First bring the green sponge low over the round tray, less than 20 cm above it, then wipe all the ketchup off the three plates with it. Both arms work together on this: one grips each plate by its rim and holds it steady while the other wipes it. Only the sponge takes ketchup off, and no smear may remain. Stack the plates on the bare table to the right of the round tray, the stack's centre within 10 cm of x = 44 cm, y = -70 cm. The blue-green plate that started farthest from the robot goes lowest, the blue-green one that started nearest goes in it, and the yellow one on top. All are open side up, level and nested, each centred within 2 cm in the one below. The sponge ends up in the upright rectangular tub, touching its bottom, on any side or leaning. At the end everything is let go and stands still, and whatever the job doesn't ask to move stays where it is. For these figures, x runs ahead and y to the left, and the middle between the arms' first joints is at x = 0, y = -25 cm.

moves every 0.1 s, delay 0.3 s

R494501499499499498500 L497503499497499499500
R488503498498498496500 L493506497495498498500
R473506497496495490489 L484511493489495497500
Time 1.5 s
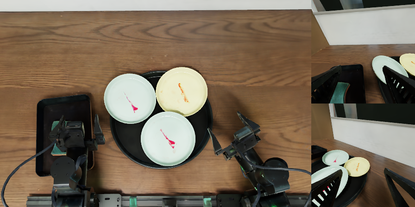C571 R545679296456506590587479544092 L442682301493514599599508506092

R463504497495494485489 L480511491486494495500
R449502496494492479482 L478508489484494494500
R441496498496492476487 L478505489483495494500
R435496500496492475481 L478507489482497494500
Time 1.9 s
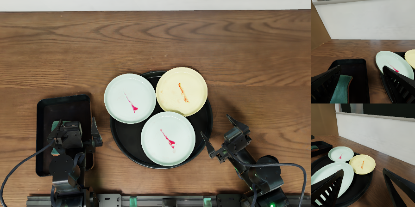C571 R537685294448516584581477554084 L437689299487526596599507512092

R432497501496491475487 L478508490482498494500
R428495501496490476481 L479506492483499495494
R424497499495488476487 L480505494484499496494
R421498503495487479480 L484500497489500499500
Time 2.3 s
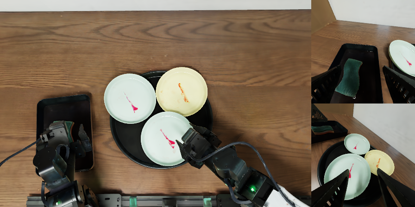C571 R515691290443545569560465572059 L427698294478551583597502524092

R419502507494486482486 L487497499493501500500
R431509519496489488493 L492491502498502502500
R442513527498491494500 L495488505500503502500
R461512526500494499500 L497486506502503502500
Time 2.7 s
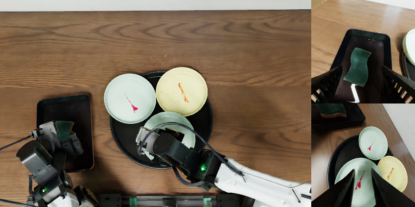C571 R492697291454571554536459584033 L421704290478569569596501529087

R474508524501496501500 L497487506502502502500
R482498515501497503500 L497487505503502502500
R485491510501497504500 L497487505503502502500
R487488506501498504500 L498490504502502501500
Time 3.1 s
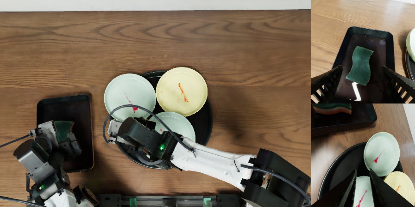C571 R477705298459578547525460588029 L420705290479571567596502529087

R488488505502499504500 L499494503
R488489505502499504500 L500498501
R489490505502499504500
R491492504501499503500
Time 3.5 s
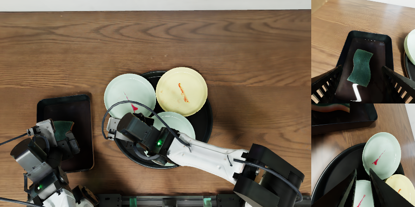C571 R476706300459579546523460589029 L419702291478569569596502528087

R495496502
R498499501
hold
hold
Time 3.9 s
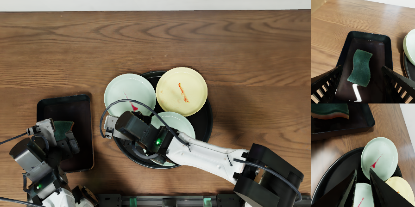C571 R474704301456577547524460588029 L419701291479569569596502527087

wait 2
R497507502 L498505503
R494514504501500501500 L497511506
R491524507 L495523510
R491531508501500501500 L496538510498501499500
R496532508 L501547504495500496500
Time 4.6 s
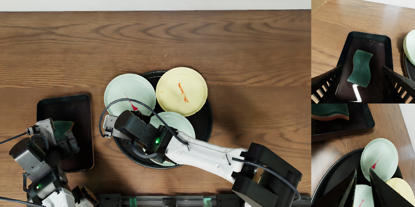C571 R472704302455576547524460588029 L418701292479568570596503527087

R500530506 L505546500494500495500
R503525505 L507538498496500497500
R503523504 L507536497496500497500
R504516501 L508535494495499497500
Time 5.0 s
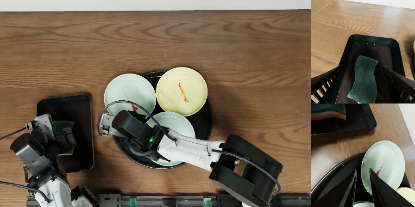C571 R468712306453573549526459587029 L414707298478566572596504527087

R504510499 L508533494495499497500
R504505498 L509526492496499497500
R504505498 L509518491496499497500
R504505498 L509514491497499498500
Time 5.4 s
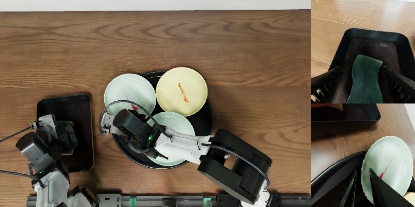C571 R468718308453574548525459587029 L414715300479567571597503526087

R504505497 L508512492497499498500
R504505497 L508512492497499498500
R504505497 L508512492497499498500
R504505497 L506509493
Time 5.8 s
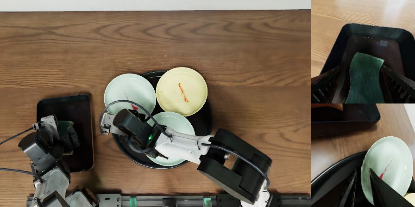C571 R468718308453574548525459587029 L414718299479568571597503526087

R503503498 L503505496
R501501499
hold
hold
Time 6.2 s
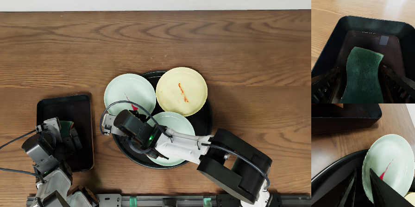C571 R469719307454575548525459588029 L416721297480570569596502527087

hold
R500500500500500500471 L500499500500501501460
R500500500500500500471 L500499500500501501460
R500500500500500500493 L500499501500501500460
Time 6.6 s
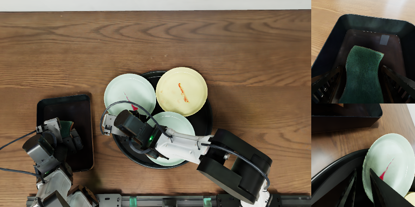C571 R469719307454575548525459588029 L416721297480570568596502527087

L500500500500501500460
L500500500500500500460
L500500500500501500460
R495486503502500503498 L496488506504500503490
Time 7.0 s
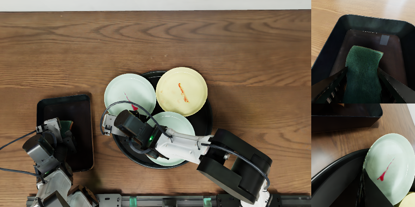C571 R469719307454575548525459588003 L416721297479570569596502527054

R489474506504500506498 L492477511507500506490
R485455508505500509498 L489458516510500508490
R481437511506500511498 L489446518510500508490
R483421510506500511498 L493436517508500506490
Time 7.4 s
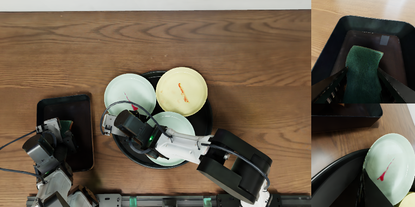C571 R469719307454575548525459588003 L415720298479568570596503527054

R485410508506500511498 L498433514504500503490
R500415507505496507498 L505436511502501500490
R513425508504493502498 L508436512502503500490
R529449512502486496498 L522446517501511500490
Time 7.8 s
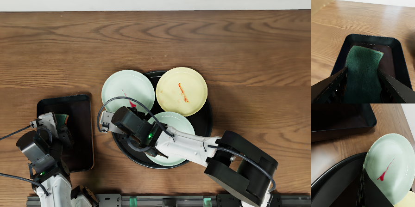C571 R467710308453574548525459588003 L416707300478565572597505525054

R536467515500480492498 L534455522500519500490
R542482518500472492498 L543461528501527500490
R543488519500466495498 L547463533503533501490
R543484518502462498498 L551467534503537500490
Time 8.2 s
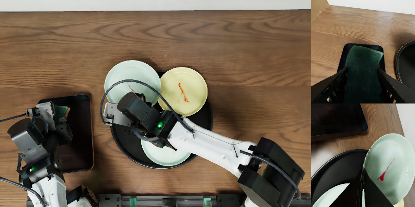C571 R476698310455579542517461590003 L422692302486569571599503516054

R543481516503459500498 L554471533503539500490
R534477515505460503498 L556475533503540499490
R527476517506461505498 L558479533503540499490
R516481513506468505498 L559482533503540499490
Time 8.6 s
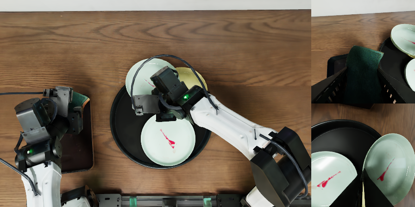C571 R495702315459588525493470595003 L435685309507570571599503488054

R508488510506475505498 L560483534504540499490
R499489506505483505498 L560486534505540498490
R494488504504489504498 L560487535506541498490
R493487503503493504498 L560488534506541497490
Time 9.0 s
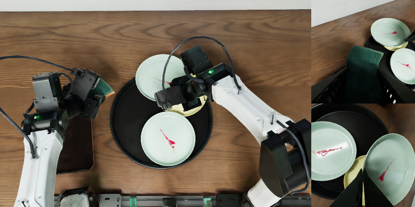C571 R510700320455589507461473588003 L456683320538573557583500445053

R493488503502496504498 L560488535506541497490
R494489503502497504498 L554487531507537496490
R494489503502498503498 L548487529508533496490
R495491503501499503498 L536487521507525495490
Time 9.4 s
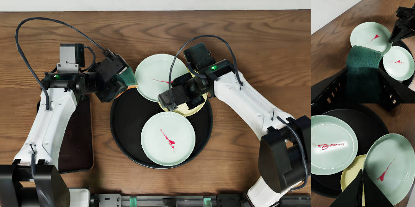C571 R511699320453588504453471583003 L474683330558574535554497416053

R497494502 L527488516507519495490
R499497500 L516490509506512496490
L511490506505507496490
L508491504503504496490
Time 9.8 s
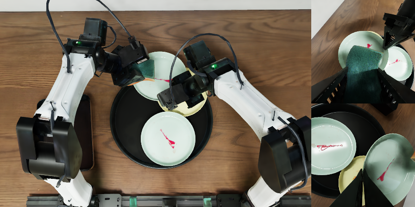C571 R509697321451587505452468582003 L487683337567573516525498403053

L507491503502503496490
L507491504501502496490
L507492504501502497490
L506494502501501497490
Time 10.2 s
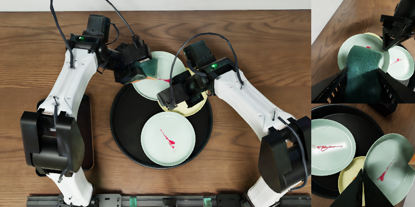C571 R509697321450586504452468582003 L489682338568572514519501402053

L504497500
hold
hold
hold
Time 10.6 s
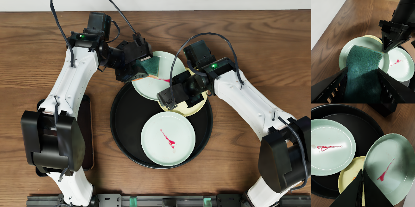C571 R509697321450586504452468582003 L490681338570570514518502402053

hold
L507504502500500502490
L515507503501500503490
L527513505502499505490
L533519506502497508490
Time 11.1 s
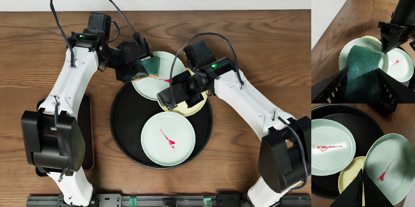C571 R509697321450586504452468582003 L491680338571569513517501402053

L526530502499496509490
L515540499495495510490
L499548499493494511490
L490549499493495510490
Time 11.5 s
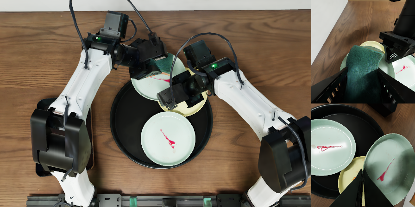C571 R509697321450586504452468582003 L503680341571569517514510401053

L486548498494496509490
L486546497495497509490
L488535489499497507490
L490525482502498505490
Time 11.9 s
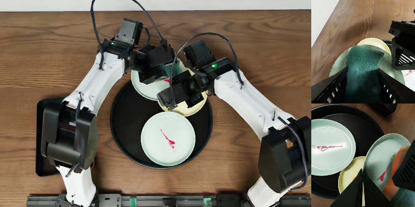C571 R509697321450586504452468582003 L506691341566574516515508401053

L491518481501498504490
R497498503 L491516484499497504490
R497498503 L493516489497497503490
R497498503 L494515490496497502490
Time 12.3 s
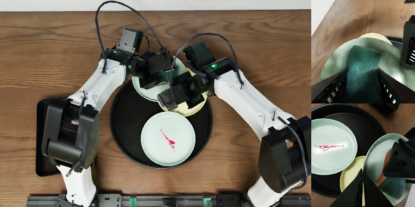C571 R510697320451587503452470582003 L506698340566573518515510402053

R497498502 L494515498494498501490
R497498501 L493515505491498501490
R498498501 L492515512489498503490
R498499499 L491516518489498504490
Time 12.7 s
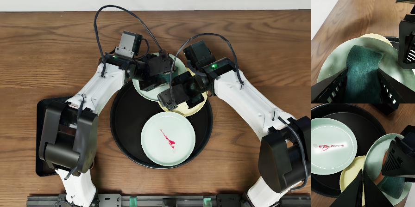C571 R510697321451587504452469582003 L506698339567571519516511402053

R498499499 L487516515493498506490
R498499498 L484516511497497507490
R498499498 L482516505498497508490
R498499498 L482516503499497508490
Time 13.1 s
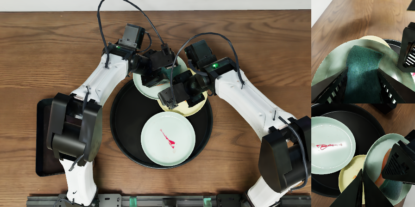C571 R510697322451587505453468582003 L508698341568572512515502401053

L484516496501497507490
L486516489504497505490
L487516480505497504490
L488516473503497504490
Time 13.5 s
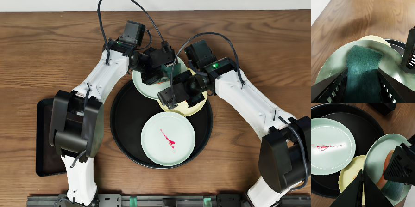C571 R510697322450587505453468583003 L508698342568573510515500401053

L489516478500496503490
R501499503 L492517482497496502490
R502499503 L494518486494497501490
R502499503 L495519487493497500490
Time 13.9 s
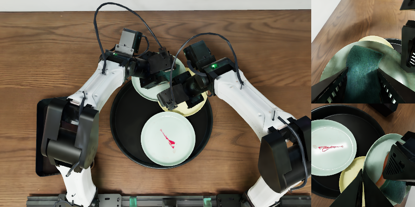C571 R509697320450587503452469582003 L507697340570569519515511402053

R501499503 L496519494490498500490
R500499502 L495518501487498500490
R499499501 L494517510486498501490
R499499501 L493517515487498501490
